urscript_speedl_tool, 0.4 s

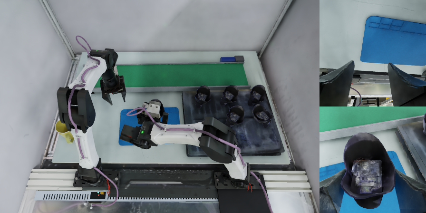R -34 811 435, 22 24 95, 97 -1 -23, 76. L -217 825 516, 7 100 -3, 97 -6 23, 56. Camera 950, -2 86 50, 100 2 0

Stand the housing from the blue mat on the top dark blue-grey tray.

speedl(in_tool([0.004, 0.111, 0.026, -0.10, 0.00, 0.01]), a=5) # right
rq_move(69) # right
speedl(in_tool([0.000, 0.000, -0.001, 0.00, 0.00, 0.00]), a=5) # left
rq_move(83) # left
